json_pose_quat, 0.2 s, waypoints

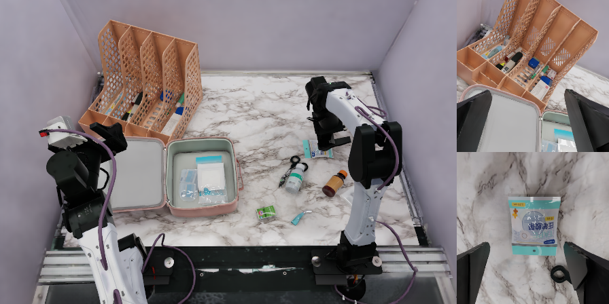R 403 -292 78, 5 -48 -87, -100 -2 -4, 88. L 267 361 310, 99 12 -6, 13 -91 40, 89. Camera -172 50 968, 50 -1 -87, -1 -100 1
{"right": {"position": [0.403, -0.292, 0.078], "rotation": [0.159, 0.689, -0.680, 0.194], "gripper": 0.088}, "left": {"position": [0.267, 0.361, 0.310], "rotation": [0.100, 0.702, 0.191, 0.679], "gripper": 0.089}}

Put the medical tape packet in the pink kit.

{"right": {"position": [0.399, -0.293, 0.065], "rotation": [0.178, 0.691, -0.676, 0.186], "gripper": 0.089}}
